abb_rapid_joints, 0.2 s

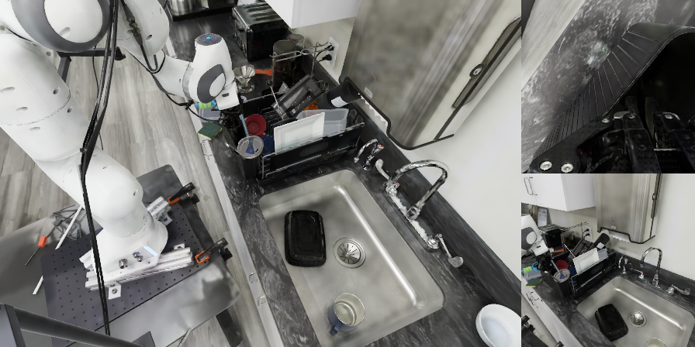R joints 22 1 3 -149 -7 158 91, 436 194 136, 15 2 -99, 87 47 14, 14. Camera 120 -489 841, 32 51 -80, 85 -53 0
MoveAbsJ [21.7,1.3,2.6,-148.9,-6.8,158.1,91.1], vmax, fine, tool0;
g_MoveTo 14.0;

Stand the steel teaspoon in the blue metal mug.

MoveAbsJ [21.7,1.6,2.6,-149.4,-7.1,159.8,91.1], vmax, fine, tool0;
